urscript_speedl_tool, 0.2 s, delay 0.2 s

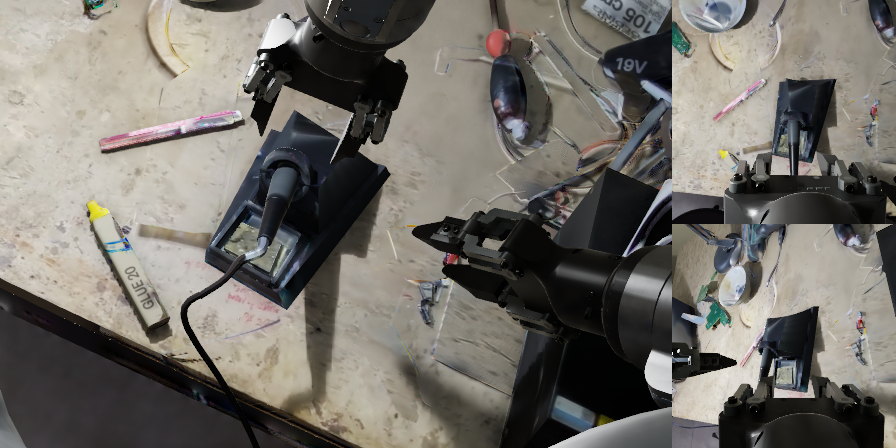R 255 725 439, -44 72 53, 72 64 -27, 40. L 152 708 504, 2 99 13, 96 2 -28, 51. Camera 870, 21 83 52, 97 -24 0

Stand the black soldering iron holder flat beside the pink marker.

halt
